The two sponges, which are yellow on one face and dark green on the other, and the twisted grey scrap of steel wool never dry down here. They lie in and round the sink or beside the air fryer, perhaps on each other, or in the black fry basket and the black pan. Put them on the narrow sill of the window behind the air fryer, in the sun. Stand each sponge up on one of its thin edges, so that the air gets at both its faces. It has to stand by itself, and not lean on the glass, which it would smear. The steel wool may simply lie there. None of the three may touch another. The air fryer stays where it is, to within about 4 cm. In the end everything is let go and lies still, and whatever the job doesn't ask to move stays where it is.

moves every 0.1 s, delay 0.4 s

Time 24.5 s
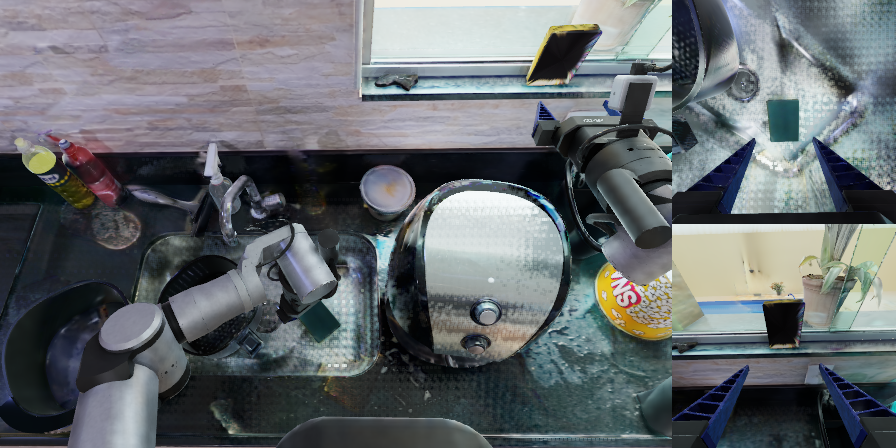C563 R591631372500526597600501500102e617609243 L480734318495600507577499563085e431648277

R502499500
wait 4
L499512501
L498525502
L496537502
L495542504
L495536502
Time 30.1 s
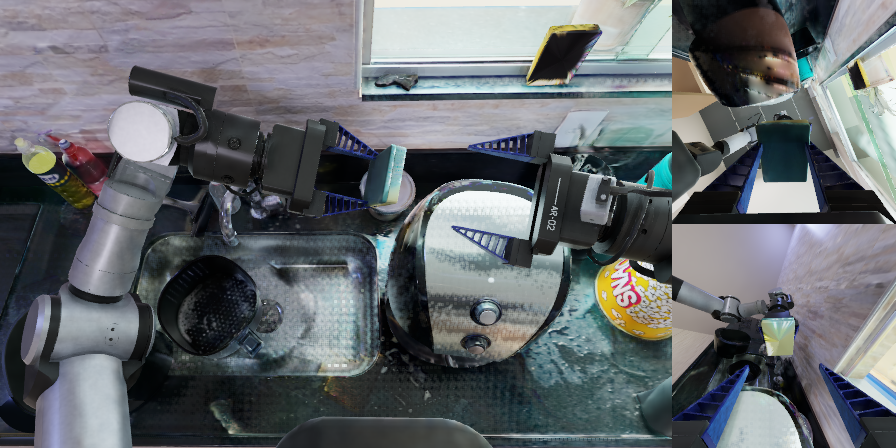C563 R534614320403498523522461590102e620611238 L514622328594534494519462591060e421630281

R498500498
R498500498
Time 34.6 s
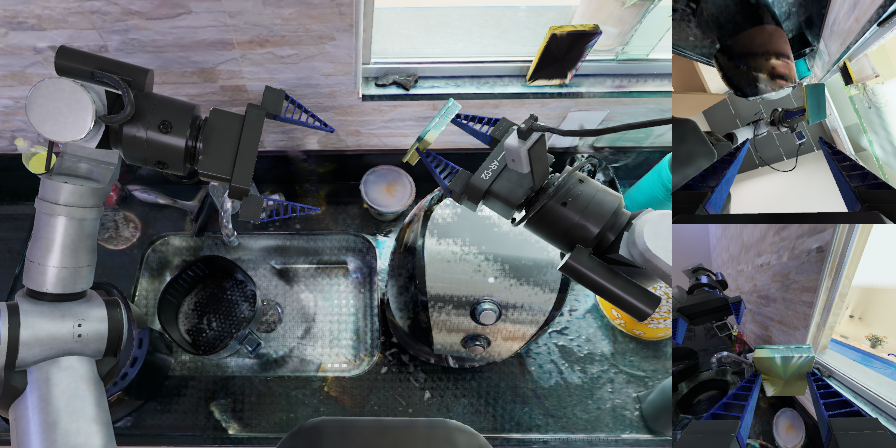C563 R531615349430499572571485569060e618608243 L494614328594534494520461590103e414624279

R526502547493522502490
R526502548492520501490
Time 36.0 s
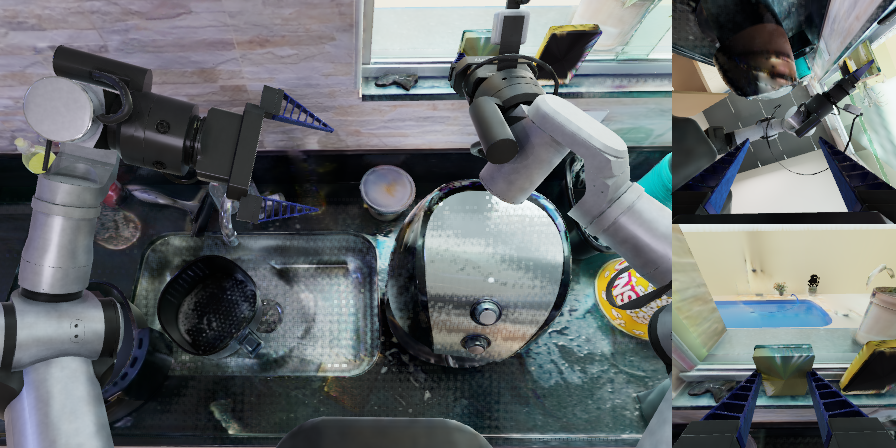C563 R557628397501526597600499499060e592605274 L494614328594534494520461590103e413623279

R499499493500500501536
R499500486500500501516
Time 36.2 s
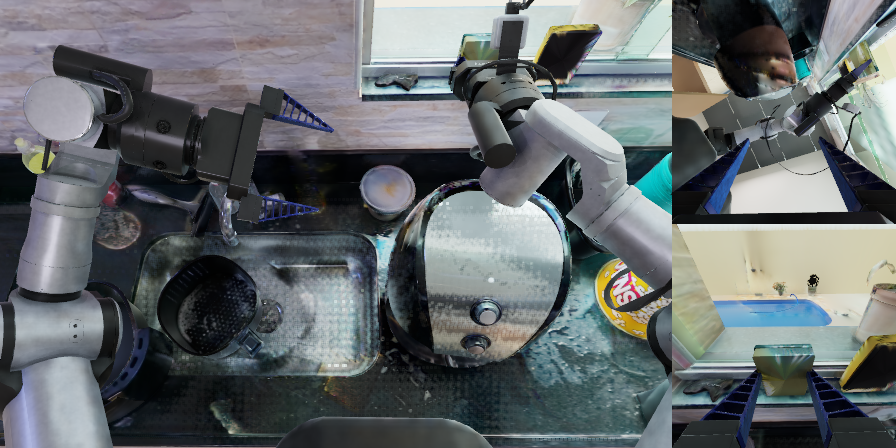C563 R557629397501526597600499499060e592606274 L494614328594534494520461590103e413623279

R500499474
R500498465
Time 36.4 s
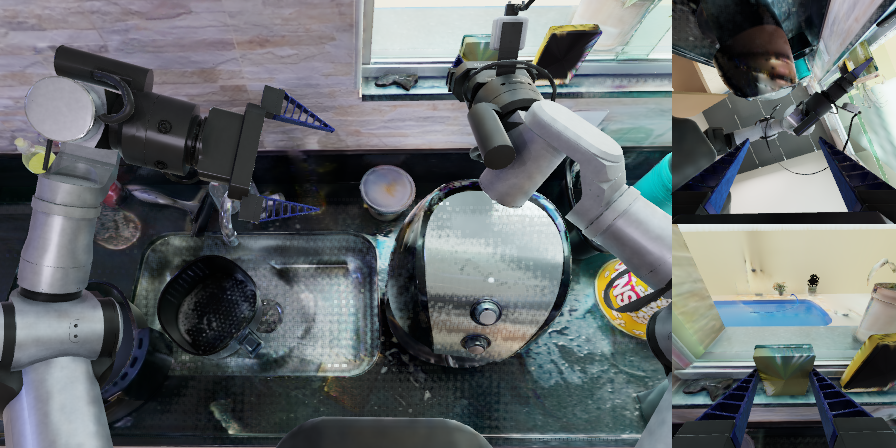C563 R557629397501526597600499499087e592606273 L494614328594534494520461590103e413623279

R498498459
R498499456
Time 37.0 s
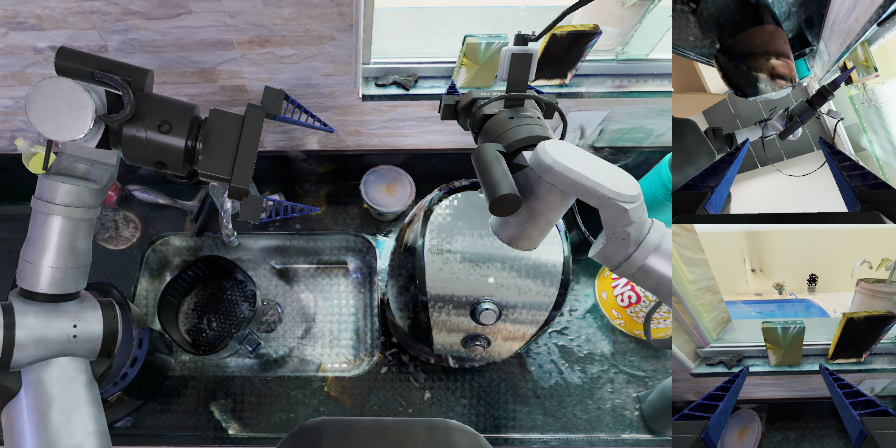C563 R557629378501526596600500499102e602605265 L494614328594534494520461590103e413623278

R501498500
R502498500
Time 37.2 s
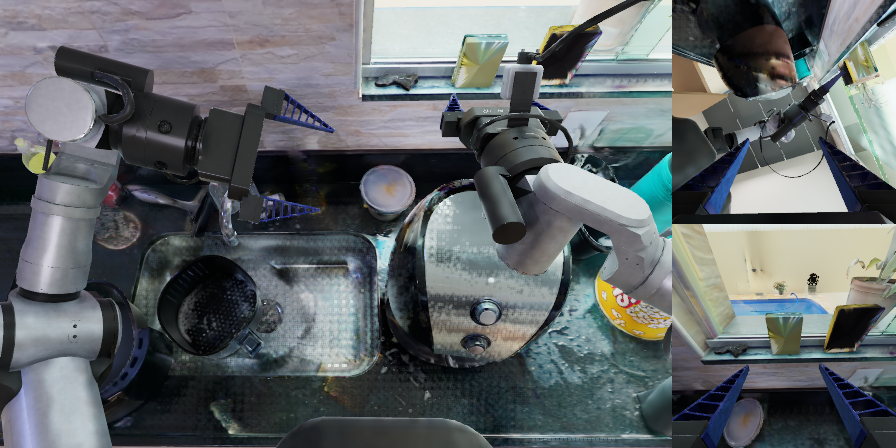C563 R557629372500526596600500499102e605604262 L494614328594534494520461590103e413623278

R502498500
hold
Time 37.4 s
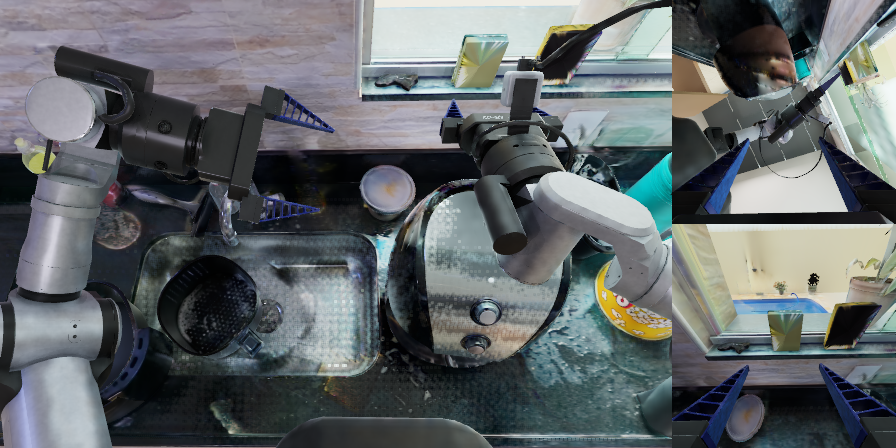C563 R556629372500526596600500500102e605604261 L494614328594534494520461590103e413623278

hold
hold
hold
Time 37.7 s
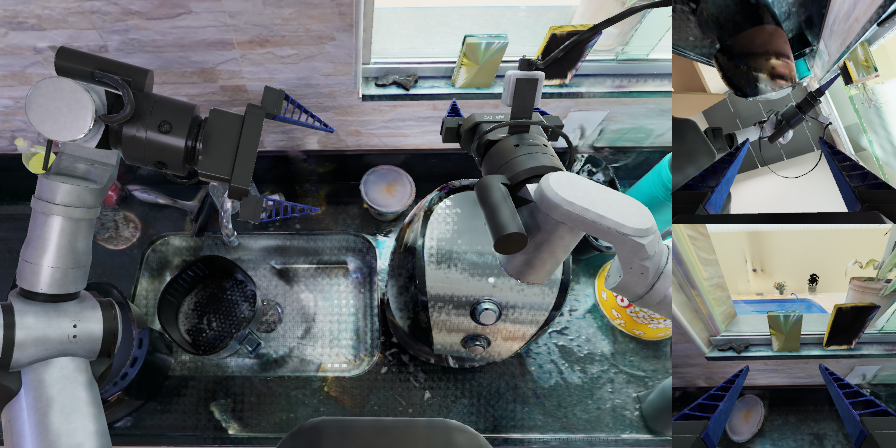C563 R557629372500526597600500499102e605604261 L494614328594534494520461590103e413623278

hold
hold
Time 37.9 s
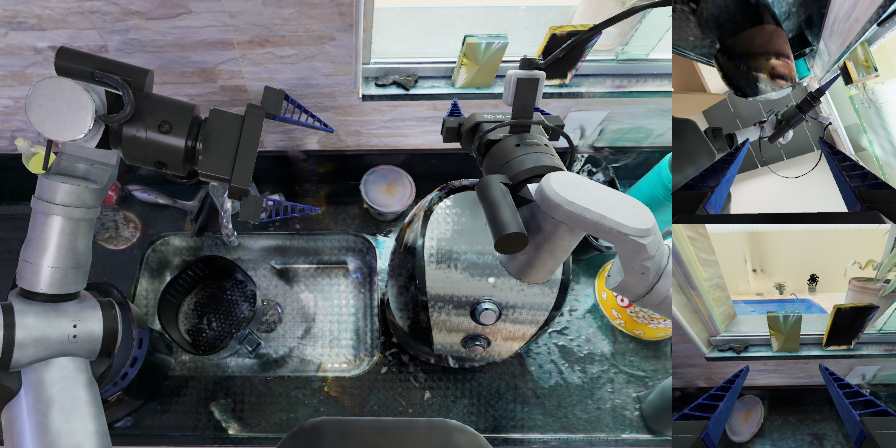C563 R557629372500526597600500499102e605604261 L494614328594534494520461590103e413623278

hold
hold
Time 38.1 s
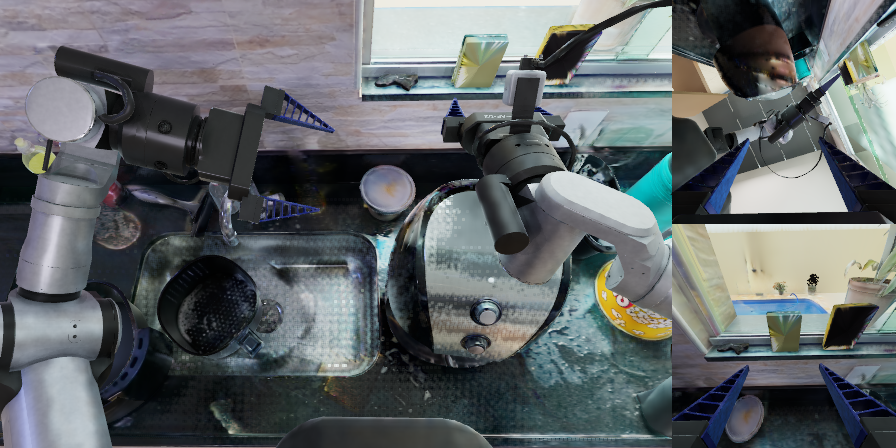C563 R557629372500526597600500499102e605604261 L494614328594534494520461590103e413623278

hold
hold
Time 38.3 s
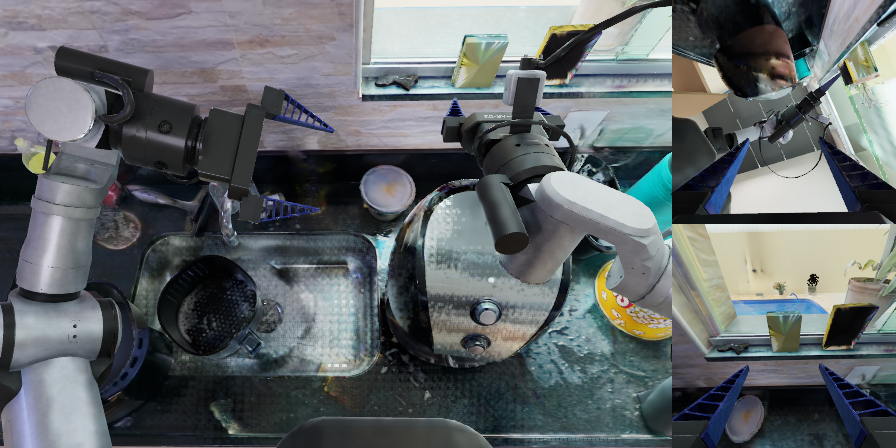C563 R557629372500526597600500499102e605604261 L494614328594534494520461590103e413623278

hold
hold
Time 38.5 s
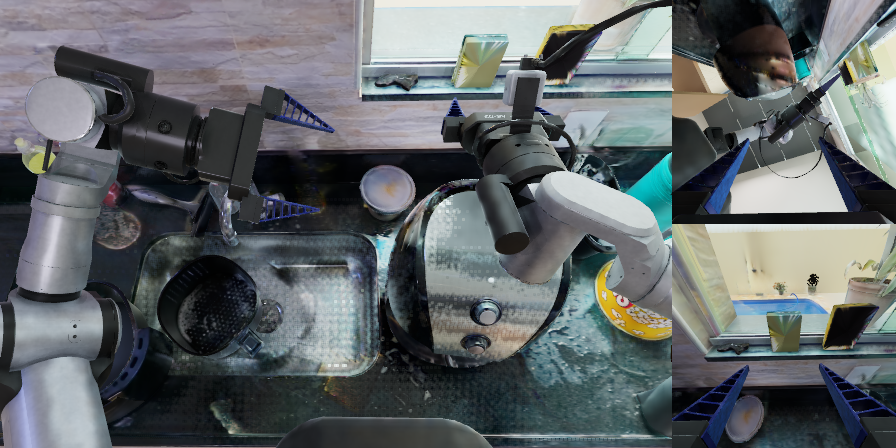C563 R557629372500526597600500499102e605604261 L494614328594534494520461590103e413623278

hold
hold
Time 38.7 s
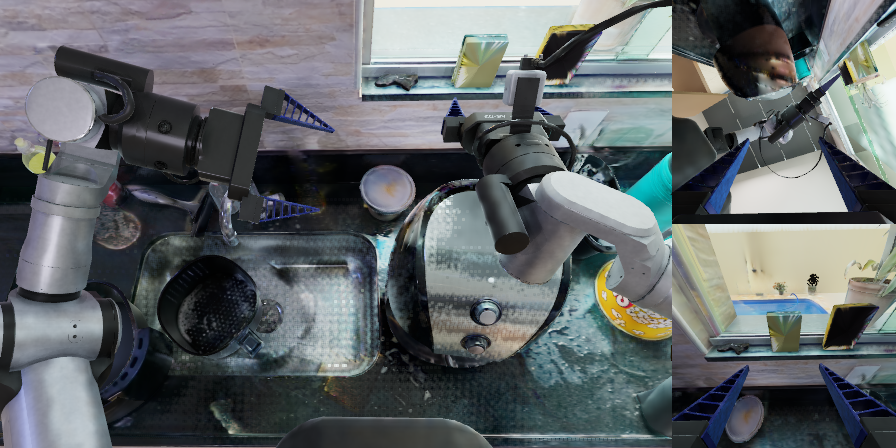C563 R557629372500526597600500499102e605604261 L494614328594534494520461590103e413623278

done
